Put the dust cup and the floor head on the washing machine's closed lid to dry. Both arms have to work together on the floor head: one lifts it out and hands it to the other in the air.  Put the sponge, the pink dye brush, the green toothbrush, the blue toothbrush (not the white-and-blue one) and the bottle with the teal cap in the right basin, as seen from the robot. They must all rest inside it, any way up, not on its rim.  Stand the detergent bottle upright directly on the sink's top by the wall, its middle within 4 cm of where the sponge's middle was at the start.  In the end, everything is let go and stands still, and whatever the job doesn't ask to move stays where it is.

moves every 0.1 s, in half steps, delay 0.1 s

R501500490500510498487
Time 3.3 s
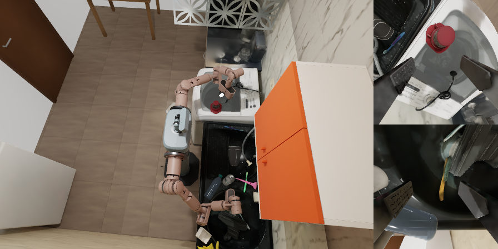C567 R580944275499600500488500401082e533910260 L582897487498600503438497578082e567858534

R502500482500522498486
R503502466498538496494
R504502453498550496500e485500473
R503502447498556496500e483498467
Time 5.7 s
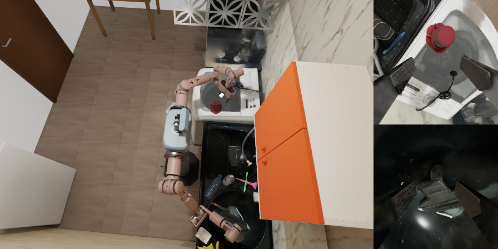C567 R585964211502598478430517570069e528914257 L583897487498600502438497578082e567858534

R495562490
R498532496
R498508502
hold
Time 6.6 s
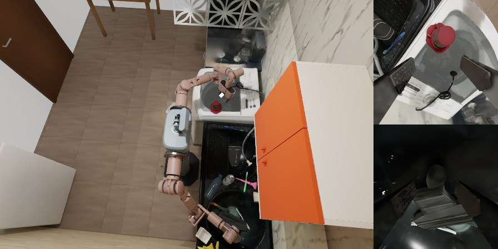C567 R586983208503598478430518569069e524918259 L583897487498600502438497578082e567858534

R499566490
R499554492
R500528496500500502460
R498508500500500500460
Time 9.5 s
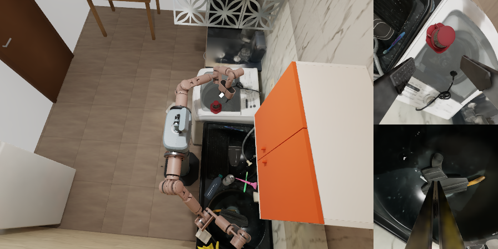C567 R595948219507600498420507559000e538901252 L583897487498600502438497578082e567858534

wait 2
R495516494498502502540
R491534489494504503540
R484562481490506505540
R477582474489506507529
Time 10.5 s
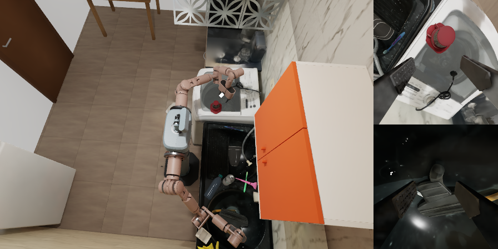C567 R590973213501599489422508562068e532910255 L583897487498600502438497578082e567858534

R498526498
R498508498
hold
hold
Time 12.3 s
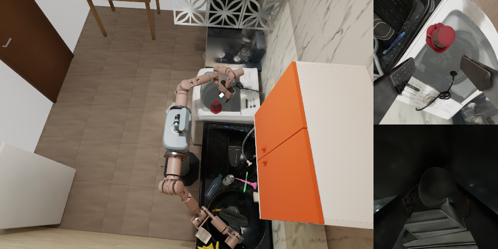C567 R590997211500600494423504564051e531910255 L583897487498600502438497578082e567858534

hold
hold
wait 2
R500476500 L500500500500500500477
R500452500 L500500500500500500477
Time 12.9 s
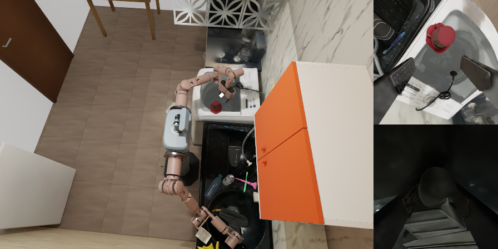C567 R590996211500600494423504564051e531910254 L583897487498600502438497578075e567858534

R502432500 L500500500500500500491
R502420500
R509408505502498498490
R513400513504494498490
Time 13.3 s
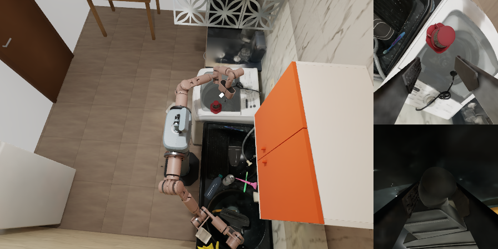C567 R590979212500600495423504564051e533907253 L583897487498600502438497578060e567858534

R525392528510490497490
R534386539516488496490
R540382544518486494490
R543380546518484494490
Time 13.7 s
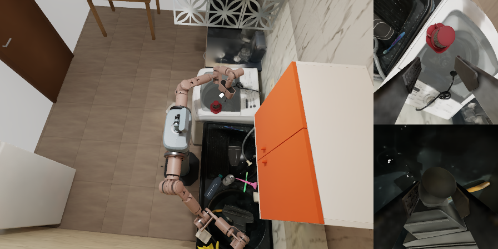C567 R595959218502600503419500558051e538899251 L583897487498600502438497578060e567858534

R543380548518484494490 L508492477494502497500
R543378548518484494490 L514486454489504495500
R543378548520482494490 L524476419481510490500
R543378550520482494490 L534466390473512487500
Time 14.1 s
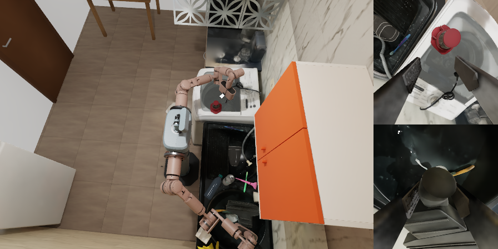C567 R603935229504598517412495547051e547882250 L585895480501600497440503580060e569858531

R542380556518484494490 L537460378470514485500
R540384562518484494490 L538460376470514485500
R540394579518484494490 L538460374470514485500e531520427
R539404591516486495490 L536458374470514485500e529526423
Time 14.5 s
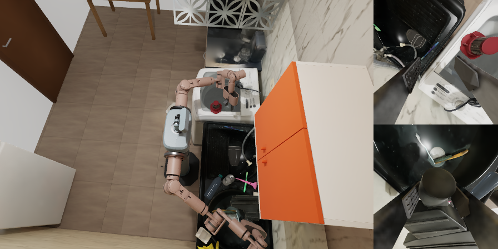C567 R612909243504594533406492534051e554858252 L594885452512595473451530582060e575859519

R532422607514486497490 L536458370468514485500
R529438618514488497490 L536460372468514485500
R524458626512488497490 L536460374470512485500
R518474629510490497490 L536460376470512485500
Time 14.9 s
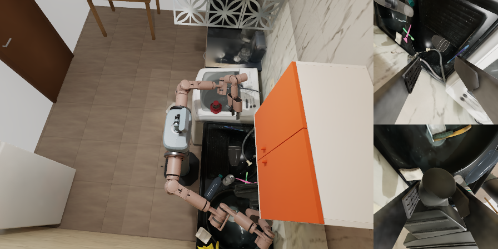C567 R618896267503591542403492525051e559849262 L602876425519585450464553577060e579863505

R517486633508492497490 L536460376468514485500e507536427
R515492635508492497490 L534462374468514485500e505540421
R513492635508492497490 L532462372469514487500
R513492635506492499490 L534460374471512487500
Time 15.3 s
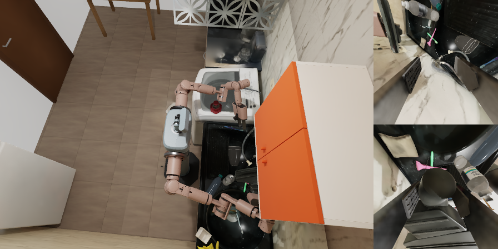C567 R622894294502588547402492520051e563853277 L611868398522568430479573565060e580869491

R513492631506490499490 L535460378471512487500
R514490627508492497490 L531462381471512487500
R509492598506494497490 L524474409479510490500
R505494570504494500490 L514482436485508493500
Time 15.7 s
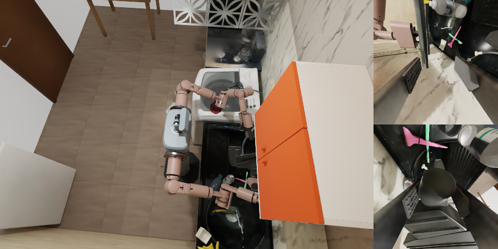C567 R624892317500586551401492515051e564854289 L617861377522553418491585552060e580874481

R503496534 L507490467492502499500
R501498510 L501498490
hold
hold
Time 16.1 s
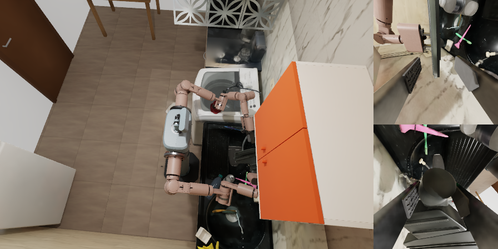C567 R625892324499586552401491513051e564852293 L619859371522548415494588548060e579875476

hold
L504506484
L509512467
L511522449
L512528437
L509524445
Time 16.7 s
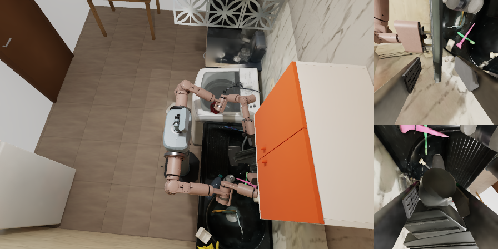C567 R625892324499586552401491513051e564852293 L622863361522548415493588548060e579875471

L506520459e501492488
L507518467e502492496
L507516473
L503508486500502498460
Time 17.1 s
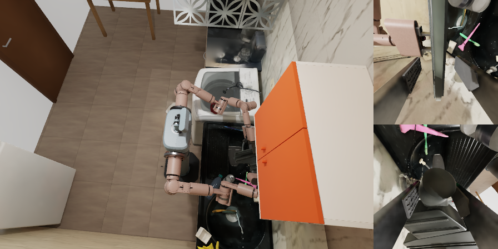C567 R625892324499586552401491513051e564852293 L623867354521548415493588548060e578875468

L500502496500502498460
L500500500500500500464
L500500500500500500476
L500500500500500500487
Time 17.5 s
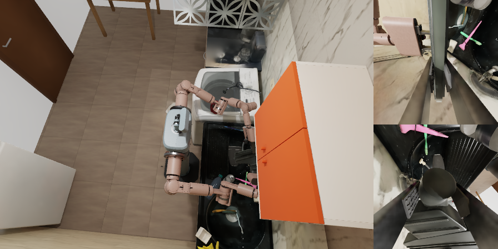C567 R625892323499586552401491513051e564852293 L623867353522547415494588547013e578875467

L500500500500500500487
L500500500500500500487
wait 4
R500500500500500500532
R500500500500500500532
R500500500500500500519
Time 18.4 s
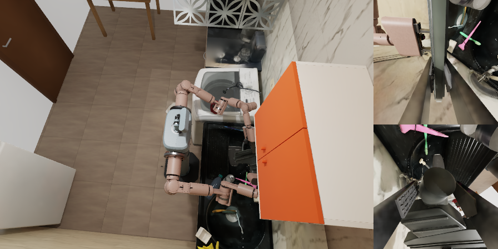C567 R625892323499586552401491513072e564852293 L623868354521548415494587548013e578875467

hold
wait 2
L502488522
L502480544
L504472580
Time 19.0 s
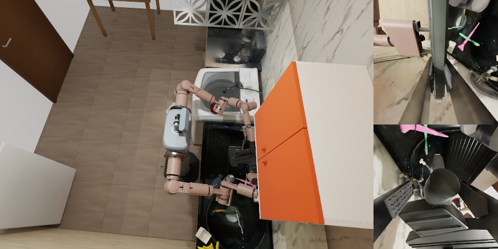C567 R625892324499586552401491513081e564852293 L623866357521548415494588548013e578875471

L504470610502498502490
L504480626
L501490633502496502490
L501496635
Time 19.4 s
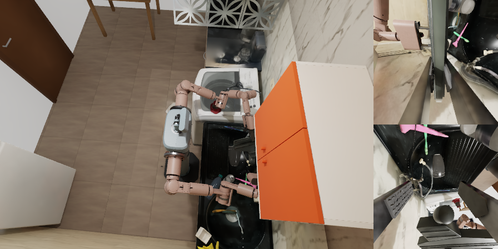C567 R625892324499586552401491513081e564852293 L622861378521549415493587549013e579875484

L501496635502496504490
L499496637502496504490
L499496635502496504490
L495498635502496504490
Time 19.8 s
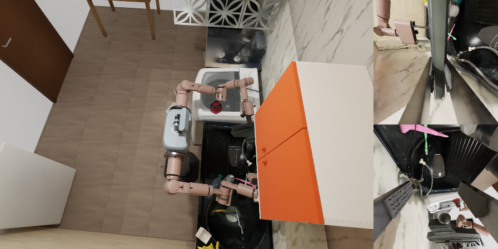C567 R625892324499586552401491513081e564852293 L621860410521551417489586550013e576876504

L493498635502494504490
R504512484497492492500 L489500636502492504490
R511524469493484487500 L487500634502492502490
R517544446488472479500 L483502634502490502490
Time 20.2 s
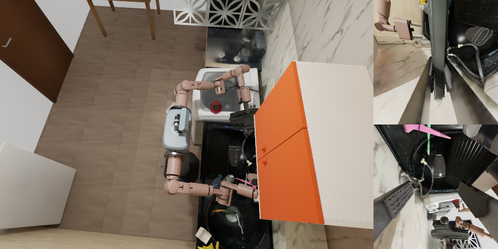C567 R626893321501587550400498507081e564854291 L619859438523553418486585551013e569876522

R521558430485460473500 L480504632502488504490
R526566417483458471500 L476504633502488502490
R526568413481456470500 L474506633502488502490
R526570413481456468500 L470508631502486502490
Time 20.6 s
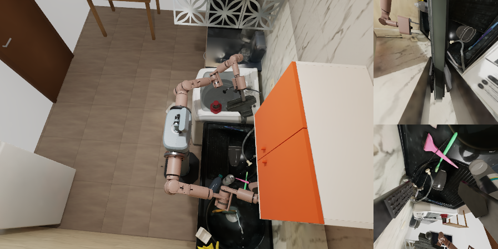C567 R631906305506591540406519472081e563859284 L613860465529554421481584551013e558877537

R526570415481456468500 L466508630502484502490
R524572417481456470500 L464508630502484502490
R522574420483456469500 L464510630502484502490
R516576432483456469500 L462514628502484502490
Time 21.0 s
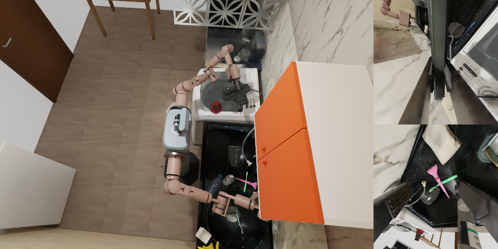C567 R637920288518593531430534437081e560872276 L606861493537555425475583549013e545878549

R509580445483456467500 L460518626502484500490
R502582460483456469500 L455526623500482498490
R497584470483460471500 L451532619498482496490
R496566480488470479500 L449542613495484494490
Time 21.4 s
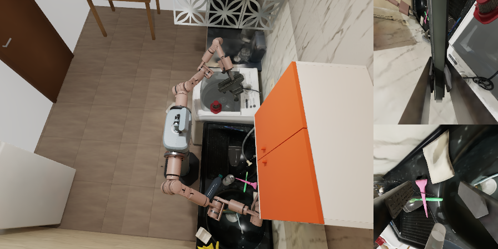C567 R639933280529592527460538416081e554886271 L598865516546555430472584547013e534881555

R493548487491478487500 L446548610493484493490
R495524492495490492500 L442558604493482491490
R498510496 L439564598491482489490
L436570592489484487490
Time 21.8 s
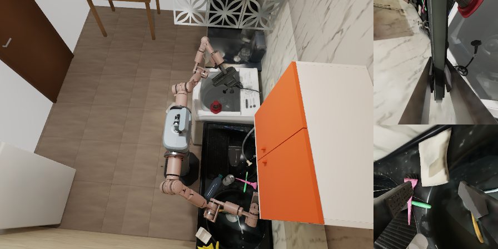C567 R639941277534590526476535410081e548896268 L586876539558548434474587541013e523891555

L436574586489484487490
L434578585489484487490
L434578583489484485490e417536494
L437578576489486487490e415528496
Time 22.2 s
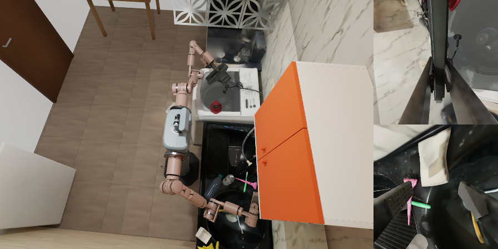C567 R639942277534590526476535410081e548896268 L571893560571534439483593531013e510901553

L439580572489486489490
L460572546491490495490
L480564522496496500490
L493552507
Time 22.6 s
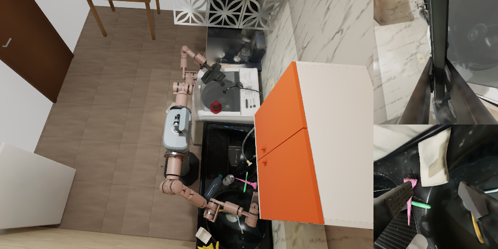C567 R639942277534590526476535410081e548896268 L563908570577527442486596526013e498905552

L498542500
L498538500
L498534500
L500520498
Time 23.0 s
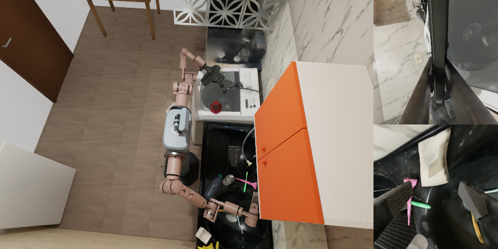C567 R639942277534590526476535410081e548896268 L563915571577527442486596526013e497906551

L500506498
hold
hold
hold
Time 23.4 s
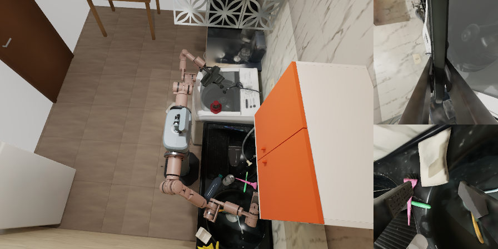C567 R639942277534590526476535410081e548896268 L563917570577527442486596525013e496907550

L498518502503498508537
L495536507505496514537
L493544507508496517519
L493548507508496519500
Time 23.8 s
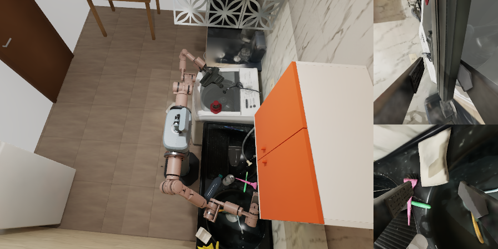C567 R639942277534590526476535410081e548896268 L562921571576533444479594528049e495907550

L487546511508496519500
L481546516506496518500
L470534523503498512500
L460522528503500508500
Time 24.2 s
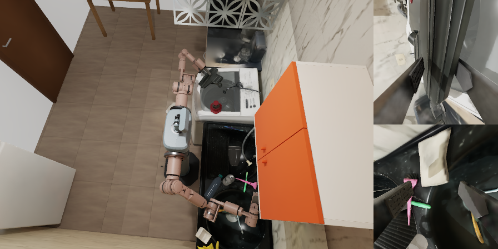C567 R639942277534590526476535410081e548896268 L558932574572546448466589531049e491906551

L455494532505498508500
L453468535505498508500
L466454523505500508500
L481448514507500509500
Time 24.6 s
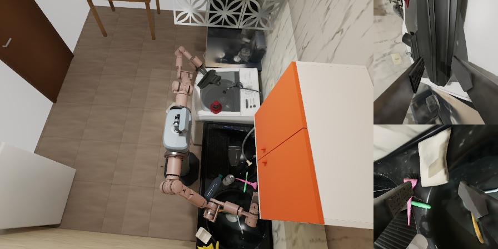C567 R639942277534590526476535410081e548896268 L550929580571550450462586533049e487902554

L493468507505500506500
L498492502
hold
hold
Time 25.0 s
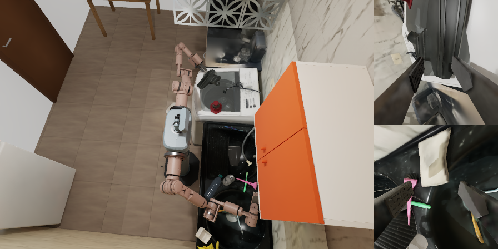C567 R639942277534590526476535410081e548896269 L549923582569554452460584536049e486898556

R505516508498500500500
R507534513494500503500
R512550523492500503500
R517558529492500503500
R512546525
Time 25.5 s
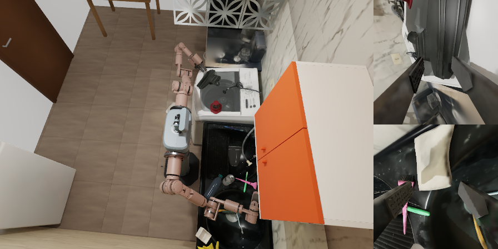C567 R642951281533592522475531408081e549897272 L549923582569554452459584536049e486898556

R510528521
R511522515
R509522511
R507522509
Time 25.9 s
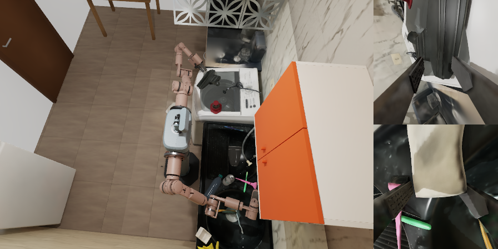C567 R643957284532592522474530408081e549897275 L549923582569554452459584536049e486898556

R507522507
R504512504
hold
R500500500500500500495
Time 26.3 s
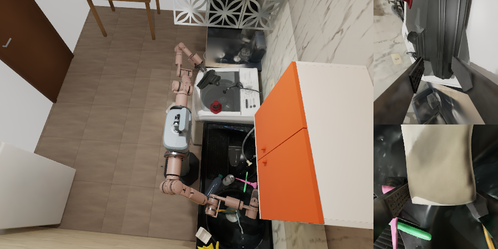C567 R644960285532592522474530408081e549897276 L549923582569554451459584536049e486898556

R500500500500500500495
R500500500500500500495
R500500500500500500495
R500500500500500500495
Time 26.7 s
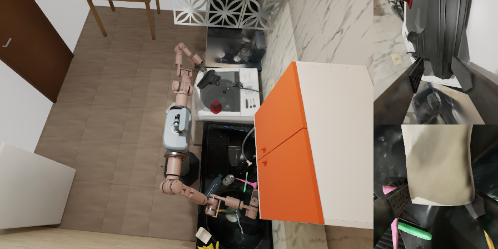C567 R644960285532592522474531408075e549897276 L549923582569554451459584536049e486898556

R500500500500500500495
R500500500500500500495
R500500500500500500495
R500500500500500500495
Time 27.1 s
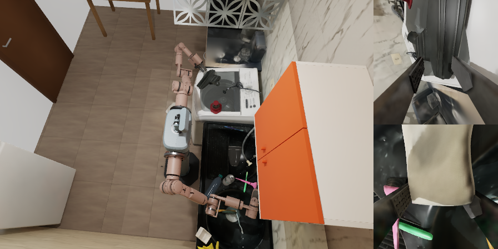C567 R644960285532592522474531408070e549897276 L549923582569554451459584536049e486898556

R500500500500500500495
R500500500500500500495
R500500500500500500495
R500500500500500500507
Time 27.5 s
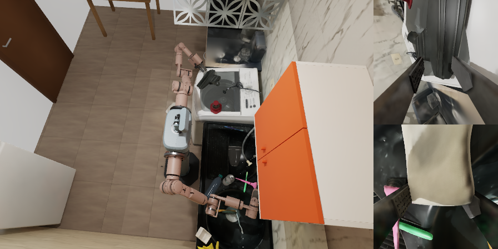C567 R644960285532592522474531408069e550897276 L549923582569554451459584536049e486898556

hold
hold
hold
R493482495
R489462491
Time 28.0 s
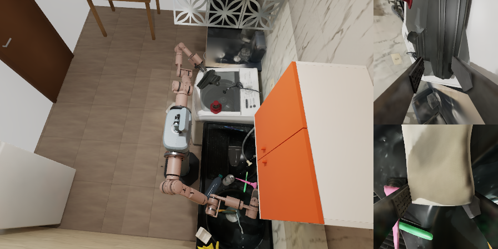C567 R644959285532592522474530408069e549897275 L549923582569554451459584536049e486898556

R465462465498498500500
R442468441494496501500
R422484419490496503500
R409494408490496505500
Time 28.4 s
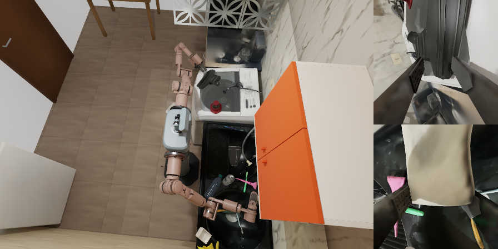C567 R633951274531593519477526406069e544901267 L549923582569554451459584536049e486898556

R402498403488494505500
R402498401488494505500
R404498401488496505500
R404498403488496505500
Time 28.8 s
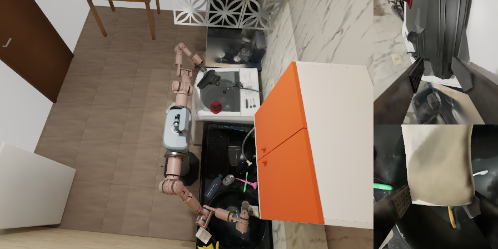C567 R616950257528595513481519404069e533907255 L549923582569554451459584536049e486898556

R405508405488494505500
R404518403488494505500
R409546410491496507500
R414568418491496507500
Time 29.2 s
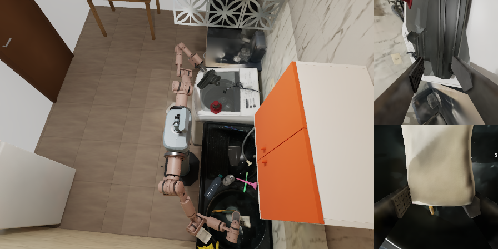C567 R596952237524597507485511402069e519910242 L549923582569554451459584536049e486898556

R425590431490496505500
R434604440490496505500
R445608453492496505500
R454606464494498505500
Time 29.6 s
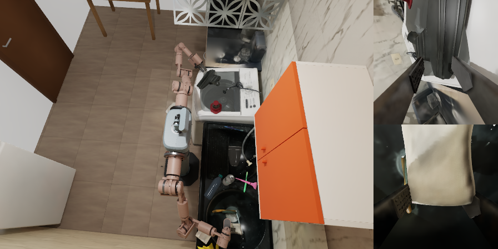C567 R581974222521598500490502401069e502917238 L549923582569554451459584536049e486898556

R472590481
R485576493
R494562501
R498552502
